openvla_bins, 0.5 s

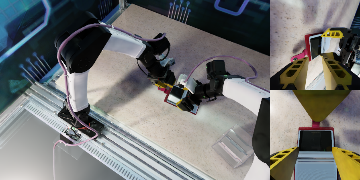R 210 29 770, -52 19 83, 45 -77 45, 84. L 144 -18 756, 59 64 50, 66 -2 -75, 35. Camera 705, 0 -49 -87

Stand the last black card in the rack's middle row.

128 127 128 128 128 128 219 128 128 128 128 128 128 91
